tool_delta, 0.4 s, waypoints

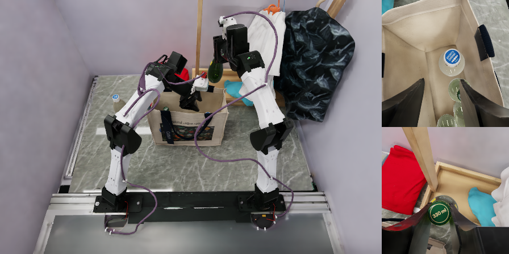R 123 602 710, -25 42 87, 96 -2 28, 27. L 42 709 529, 82 56 -14, -20 4 -98, 51. Camera 961, 1 86 51, 100 -1 0

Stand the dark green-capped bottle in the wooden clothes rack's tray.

R424515601477495515473 L494516515484506504499
